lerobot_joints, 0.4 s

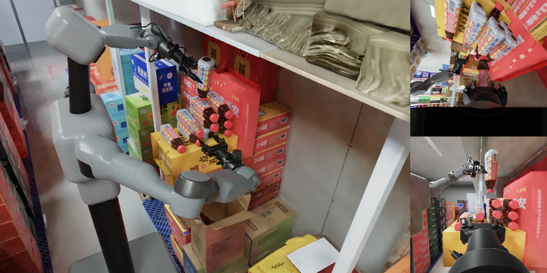R joints 27 34 -86 81 95 28 -70, 474 -49 679, -8 100 4, 100 8 1, 67. L joints 81 42 -68 -106 69 -28 -22, 522 75 905, 51 -66 -55, 82 57 9, 56. Camera -7 -1054 1428, 36 75 -55, 90 -43 0
{"right_j1.pos": 26.5, "right_j2.pos": 33.9, "right_j3.pos": -85.6, "right_j4.pos": 80.8, "right_j5.pos": 95.1, "right_j6.pos": 27.7, "right_j7.pos": -69.7, "right_grip.pos": 75, "left_j1.pos": 80.6, "left_j2.pos": 41.9, "left_j3.pos": -67.8, "left_j4.pos": -105.9, "left_j5.pos": 68.7, "left_j6.pos": -27.5, "left_j7.pos": -22.4, "left_grip.pos": 62}

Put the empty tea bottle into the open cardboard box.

{"right_j1.pos": 26.6, "right_j2.pos": 33.7, "right_j3.pos": -85.5, "right_j4.pos": 80.9, "right_j5.pos": 95.1, "right_j6.pos": 27.6, "right_j7.pos": -69.6, "right_grip.pos": 73, "left_j1.pos": 75.9, "left_j2.pos": 42.2, "left_j3.pos": -64.8, "left_j4.pos": -109.1, "left_j5.pos": 64.8, "left_j6.pos": -28.5, "left_j7.pos": -16.5, "left_grip.pos": 42}
